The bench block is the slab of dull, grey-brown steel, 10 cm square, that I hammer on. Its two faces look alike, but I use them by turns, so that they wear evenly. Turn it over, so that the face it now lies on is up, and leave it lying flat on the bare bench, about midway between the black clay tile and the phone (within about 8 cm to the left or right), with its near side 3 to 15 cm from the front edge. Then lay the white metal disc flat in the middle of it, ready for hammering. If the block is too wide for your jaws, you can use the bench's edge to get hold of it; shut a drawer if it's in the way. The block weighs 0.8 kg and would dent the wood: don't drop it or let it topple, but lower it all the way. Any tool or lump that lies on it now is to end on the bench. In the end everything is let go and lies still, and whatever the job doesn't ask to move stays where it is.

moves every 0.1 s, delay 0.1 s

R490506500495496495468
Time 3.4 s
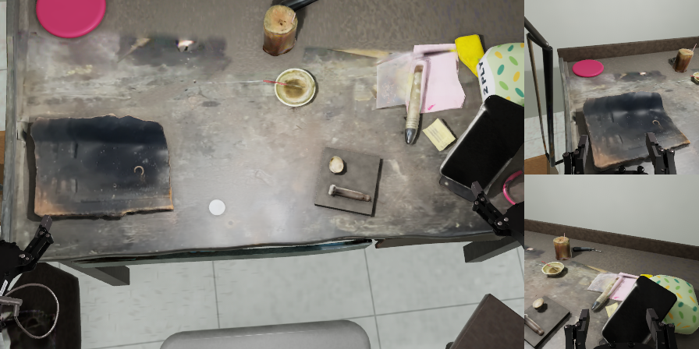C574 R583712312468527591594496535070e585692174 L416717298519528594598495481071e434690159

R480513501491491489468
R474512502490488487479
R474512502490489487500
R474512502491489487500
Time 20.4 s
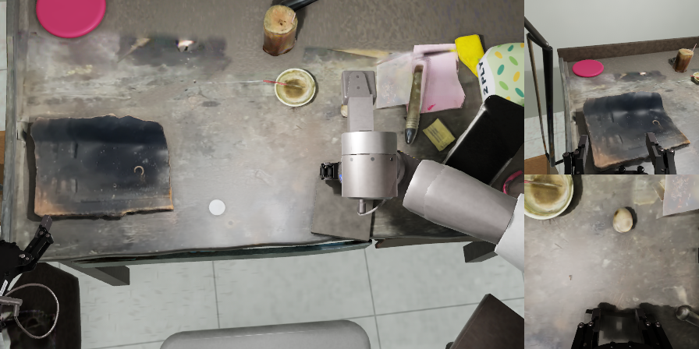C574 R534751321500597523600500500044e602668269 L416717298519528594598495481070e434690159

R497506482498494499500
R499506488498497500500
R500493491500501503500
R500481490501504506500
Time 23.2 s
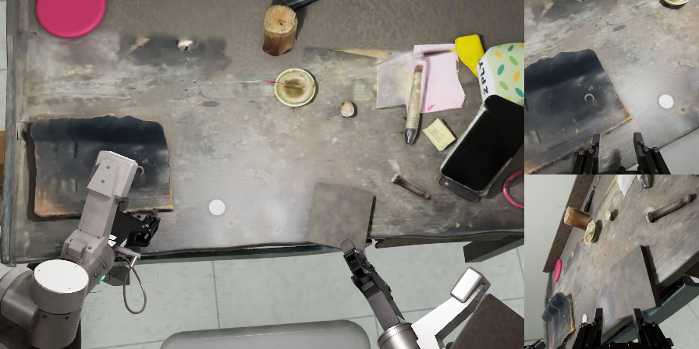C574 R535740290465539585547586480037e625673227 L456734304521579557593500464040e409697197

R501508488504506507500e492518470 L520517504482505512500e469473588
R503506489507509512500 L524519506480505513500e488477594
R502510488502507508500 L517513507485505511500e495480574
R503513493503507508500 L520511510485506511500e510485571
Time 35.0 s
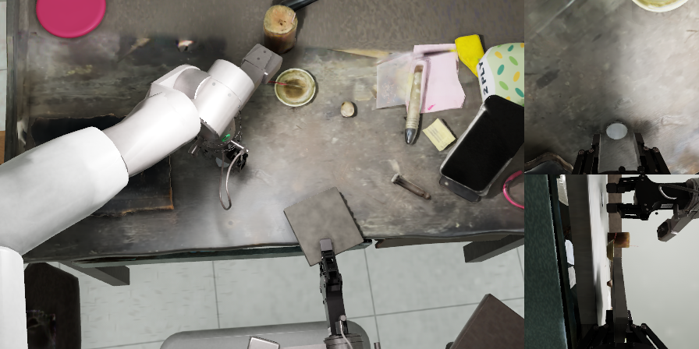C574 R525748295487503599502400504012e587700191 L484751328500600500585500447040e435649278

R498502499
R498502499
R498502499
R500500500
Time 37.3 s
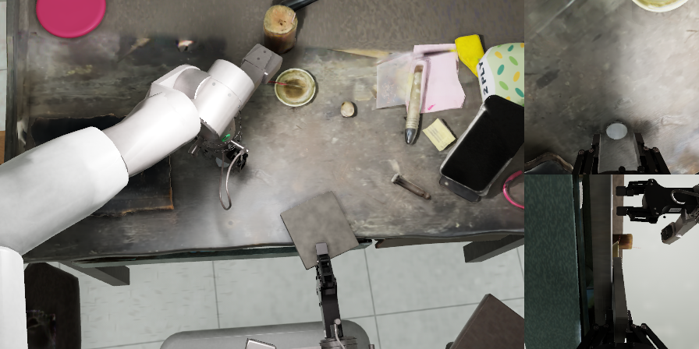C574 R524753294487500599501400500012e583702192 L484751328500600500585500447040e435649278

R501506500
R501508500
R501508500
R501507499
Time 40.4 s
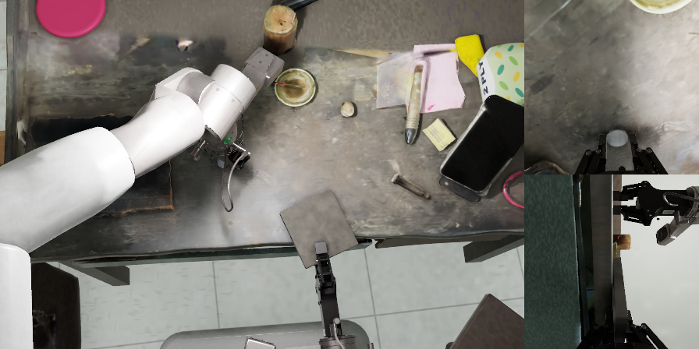C574 R524753295487499599501400499012e582702193 L484754328500600500585500447026e437648278

L500502499500500500494
L501490498500500500494
L500477498499500500504
L500478503
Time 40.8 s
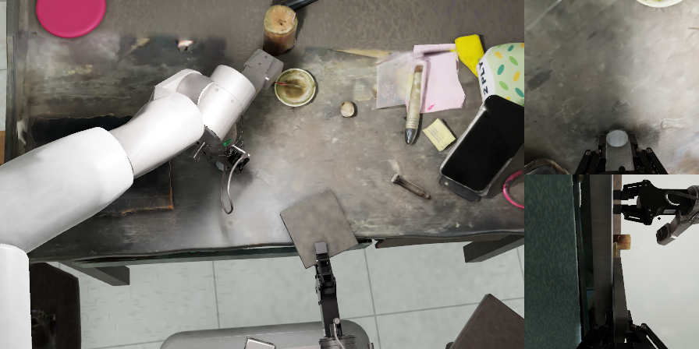C574 R524753295487499599501400499012e582702193 L484752326500600499585499447026e436647278

L500487507
L500495503
L500496504
L500496504
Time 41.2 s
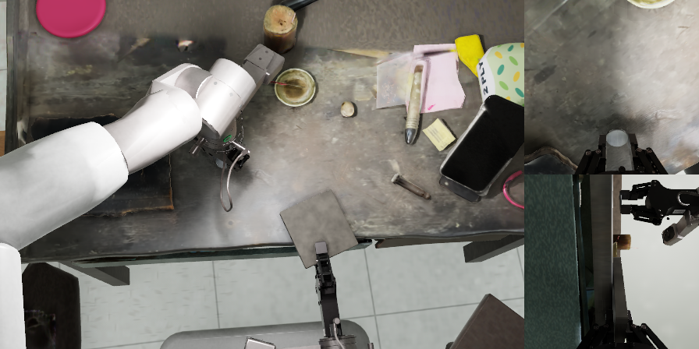C574 R524753295487499599501400499012e582702193 L484749327500600499585499447026e435645278

L500497503
L500498502
hold
hold
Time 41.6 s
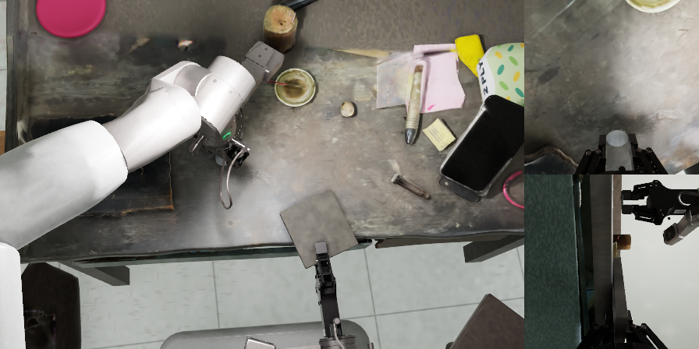C574 R524753295487499599501400499012e582702193 L484748328500600500585500447026e435644278

hold
hold
R500500500500500500525
R500500500500500500525
R500500500500500500520
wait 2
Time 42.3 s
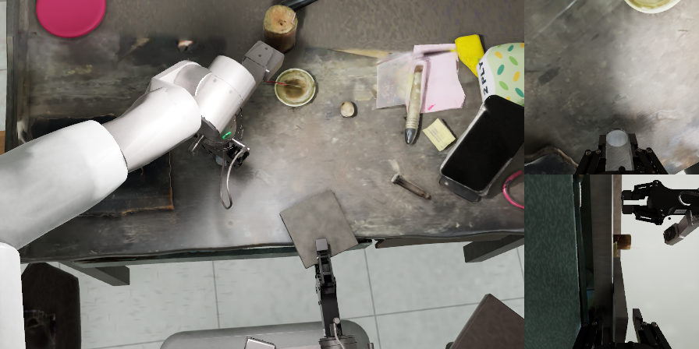C574 R524753295487499599501400499036e582702192 L484748328500600500585500447026e435644278

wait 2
R503500486498498499500
R506499472496496499500
R508500476492492497500
R508499488489489495500
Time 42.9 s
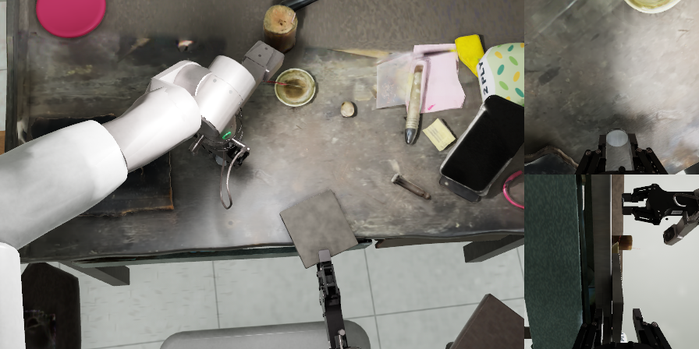C574 R525753289483504598500400504037e588699190 L484748328500600500585500447026e435644278

R509494496489488495500
R507493496488488496500 Le502493501
R507493497488488496500 Le503493501
R508493497488487496500
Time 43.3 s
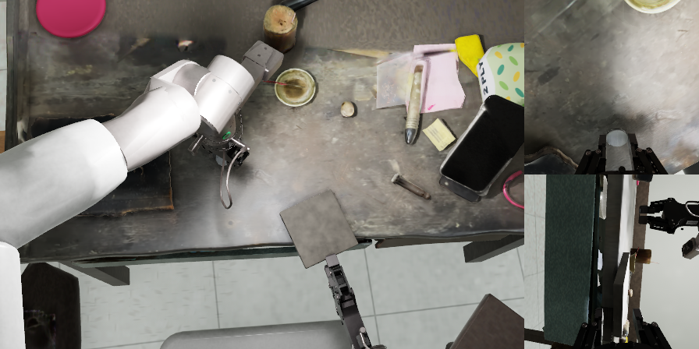C574 R528752287468523592492403522037e604691191 L484748328500600500585500447026e436643278

R506495498485499517519
R503496500481512537519
R501499499479516544512
R502499500480517544500
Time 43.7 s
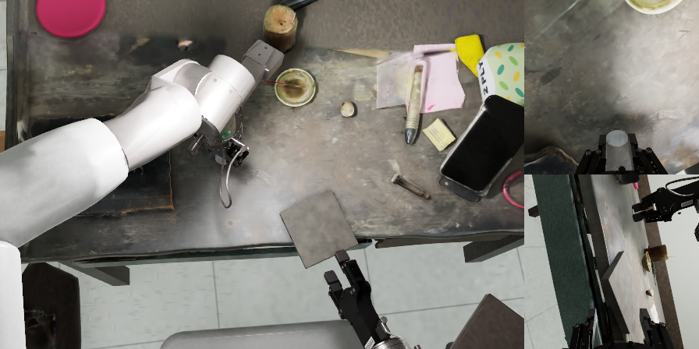C574 R529751286461531586526414543054e611686191 L484748328500600500585500447026e436643278

R503501500479517544500
R502502499478517544500
R502501500478516544500e484501479
R501501500479516544500e483501480
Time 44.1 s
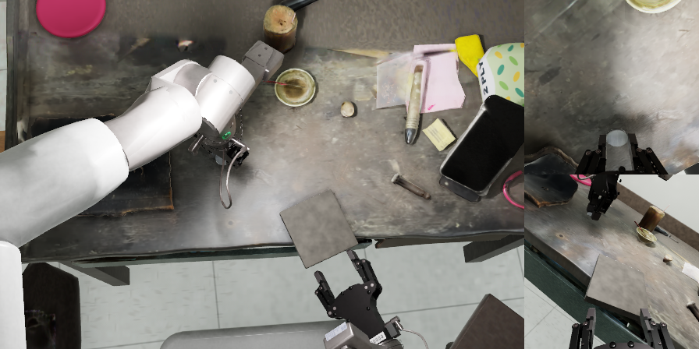C574 R529750286460531586581468549055e606686185 L484748328500600500585500447026e436643279

R500501507488511524500
R495502513497504505500
R488499524501505500500 Le502495501
R484500529500509500500 Le502494501
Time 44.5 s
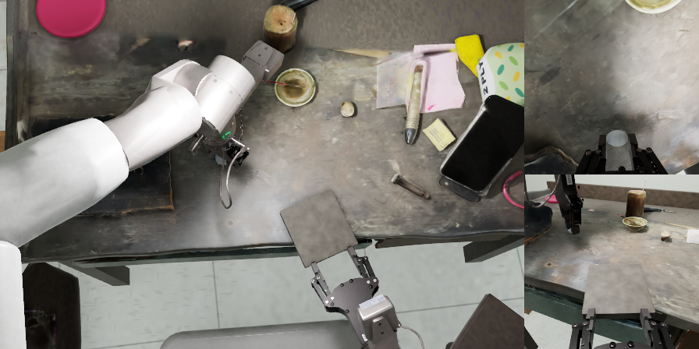C574 R528751290463531587592500539055e599689182 L484748328500600500585499447026e436642279

R481498533500510500500
R482498534501510501500
R487498525501507501500
R489498523501506500500
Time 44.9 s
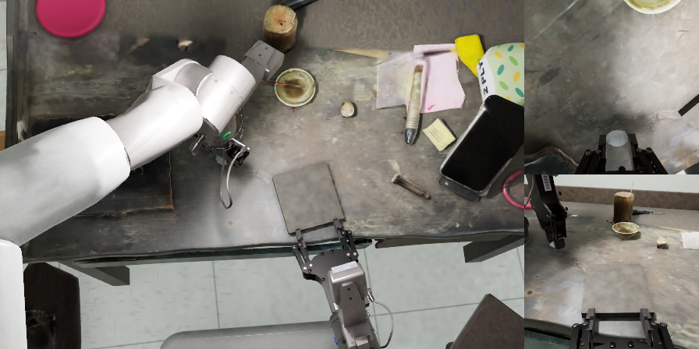C574 R522751302475531592596500526055e587698185 L484748328500600500585500447026e437641279

R489499526500508500500
R490499524500507500500
R492498519501505500500
R496500510 L515496499
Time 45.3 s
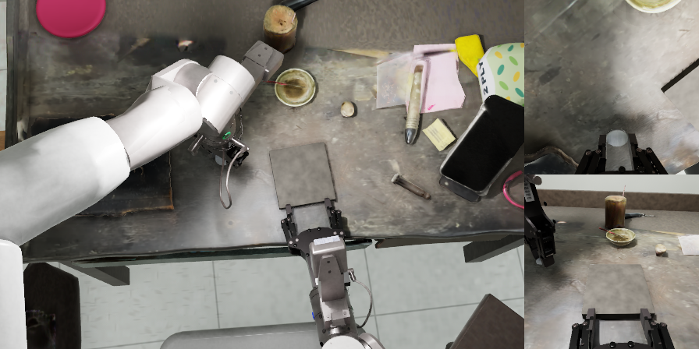C574 R519751310484531594599500517055e578702190 L484748328500600500585500447026e438641279

R498500504 L529492498500498500500
L532491498
R504496490 L531490500501499500500
R508491480 L533490499501498500500e516510500
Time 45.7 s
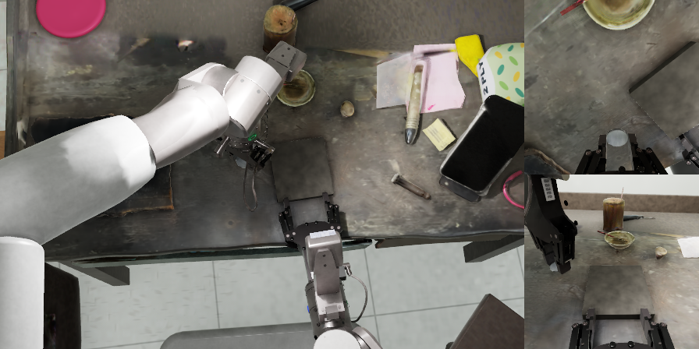C574 R518750312485531594599500515055e576703190 L494746326500600499586499449026e444641279

R509491477 L531490499e513514500
R514489480499500500515 L532501492499498498500
R519488483500500500515 L529506492
R521489486500500499510 L527507492498498499500
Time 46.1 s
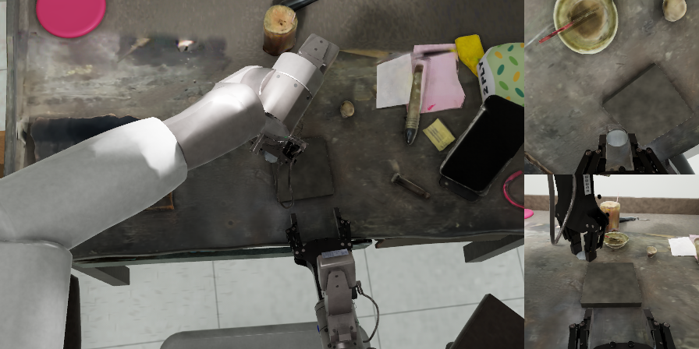C574 R523745304485531594599501515065e581699184 L506741327499600502587502451026e450645279

R512495491 L516506493e509523496
R510496494 L512511492
R511495494 L509513494
R511495494 L509513494
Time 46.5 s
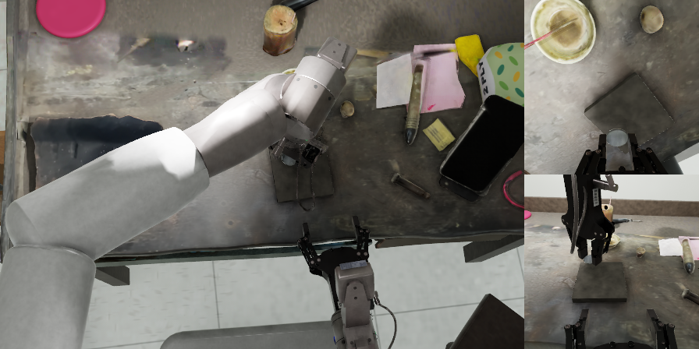C574 R528743301485531594599500515070e586696181 L512742326500600502588501452026e454651278

R508496494 L507511495e506519495
R507496495 L505510495499499500500e504520495
R507497496 L507511492498498498500
R507497496 L506510493
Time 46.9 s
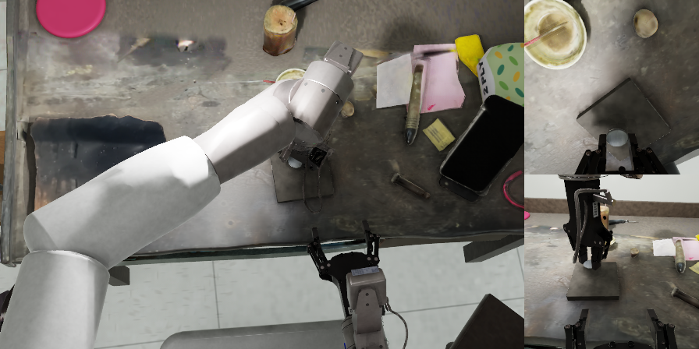C574 R531741299485531594599500515070e589693179 L514745326500600502588501453026e457656277

R506497496 L505509495
R505497496 L505509495
R503499498 L502508495e504512496
R502500499 L500506495e501511496
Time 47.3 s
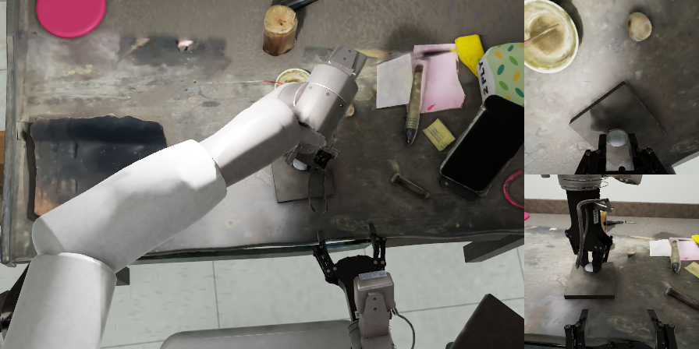C574 R533739297485531594599500515070e591691177 L516746326500600502588501453026e458657276

L502506494
L499505495
L499505495
L499504497
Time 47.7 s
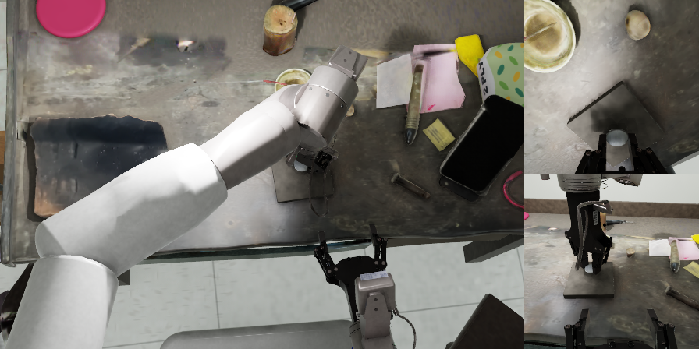C574 R533739297485531594599500515070e591691177 L516747325501600501588500453026e458659275

L499503499
L500501499
hold
hold
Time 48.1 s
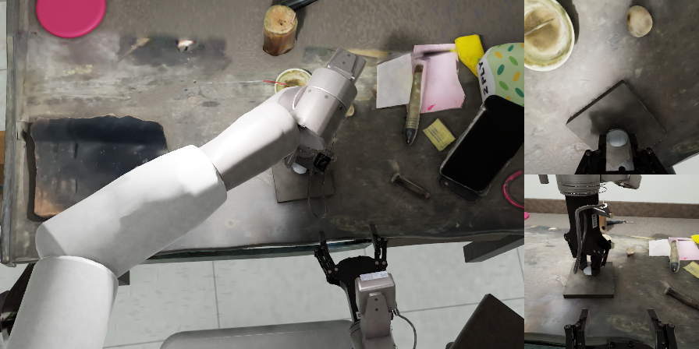C574 R533739297485531594599500515070e591691177 L516748324500600501588500453026e458660275

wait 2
L500503500
L500507500
L500507499
L502505498
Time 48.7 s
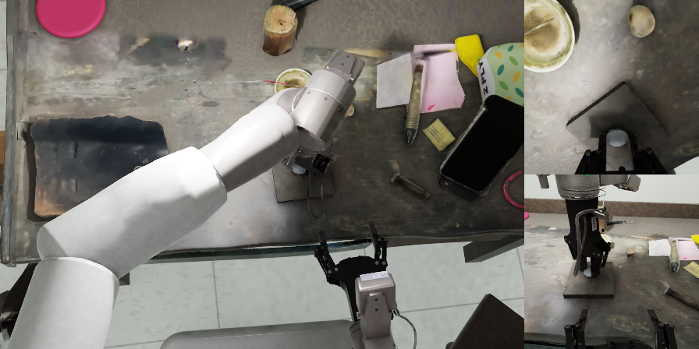C574 R533739297485531594599500515070e591691177 L516749324500600501589500454026e458661275

L502502499e501507497
hold
L502500499499499500514
L501500500500500501513
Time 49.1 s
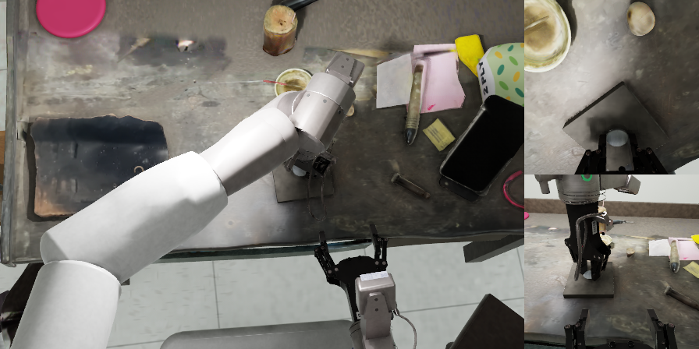C574 R533739297485531594599500515070e591691177 L516750324501600501589500454027e458663274

L501500500500500500509
hold
hold
hold
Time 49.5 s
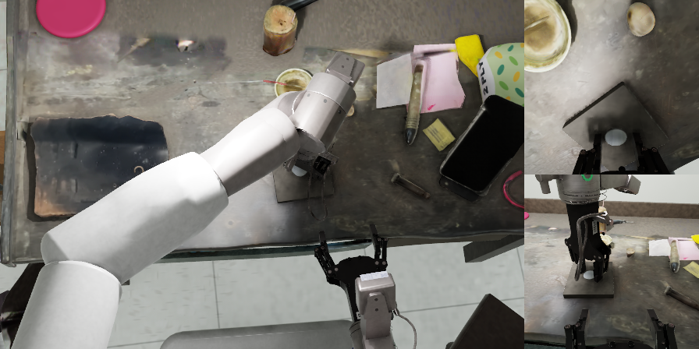C574 R533739297485531594599500515070e591691177 L516750324501600501589500454037e457663274

hold
L495480500502500500500
L490460500504500499500
L480449505509500496533
L472448506512500495533e437466505
L480468503508501497521e460472503
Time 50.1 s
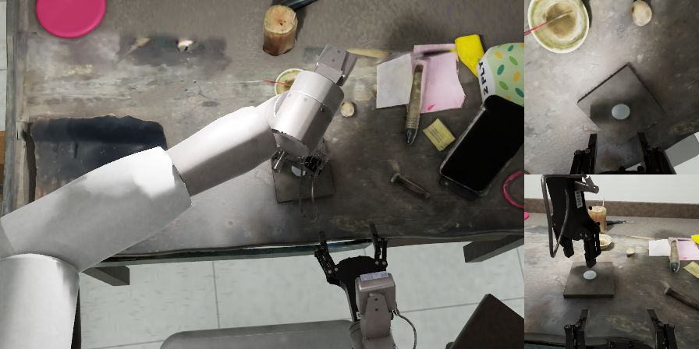C574 R533739297485531594599500515070e591691177 L511737322504600507589499455056e446659276

L491485505504502500505
L499496503
L498496505
L498495505
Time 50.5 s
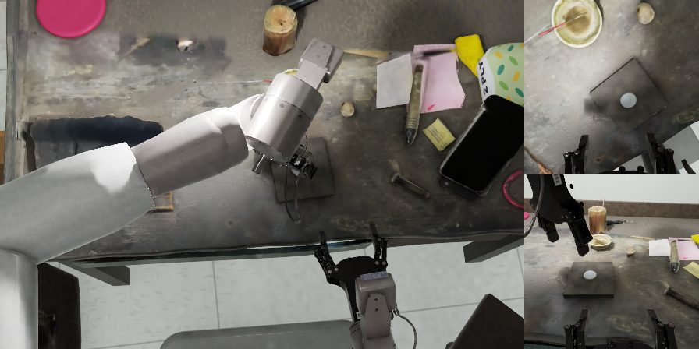C574 R533739297485531594599500515070e591691177 L508733322506599511589499453069e437654277

L498495504
L499497503
L499498501
L500499501
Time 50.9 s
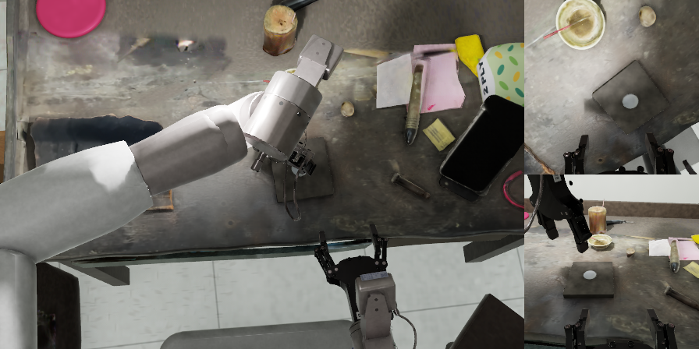C574 R533739297485531594599500515070e591691177 L508732323506599512589500454069e437653277

hold
hold
hold
hold
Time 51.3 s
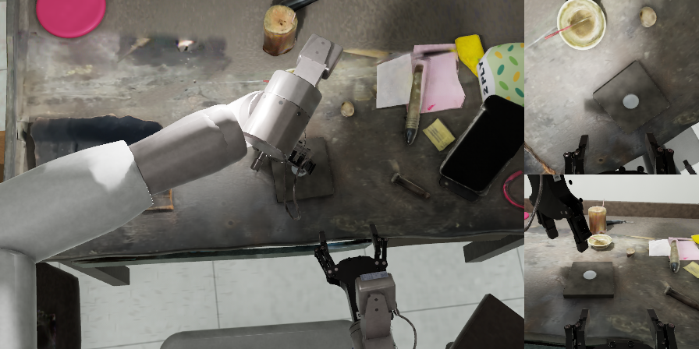C574 R533739297485531594599500515070e591691177 L507731324506599512589500454069e437653277

hold
hold
hold
hold
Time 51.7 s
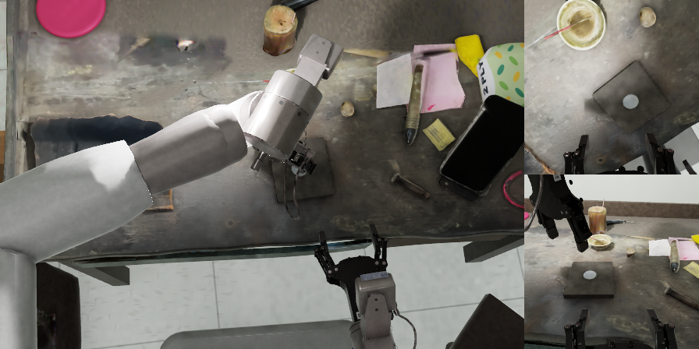C574 R533739297485531594599500515070e591691177 L508731324506599512589500454069e437653277

hold
hold
hold
hold
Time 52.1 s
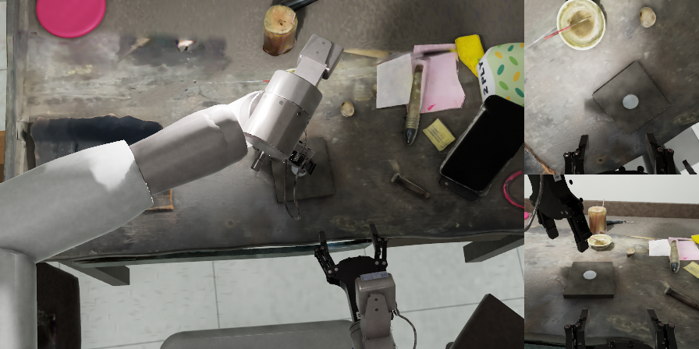C574 R533739297485531594599500515070e591691177 L508731324506599512589500454069e437653277

done
